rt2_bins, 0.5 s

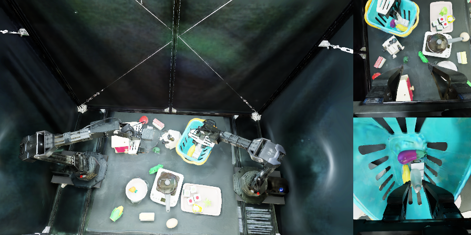R 185 -154 90, -2 -3 -100, -42 -91 4, 25. L 98 127 267, 1 -54 -84, -100 0 -2, 61. Camera -240 6 1236, 46 -1 -89, 8 -100 5

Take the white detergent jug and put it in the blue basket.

0 128 128 128 128 128 128 200 128 128 128 128 128 128 0
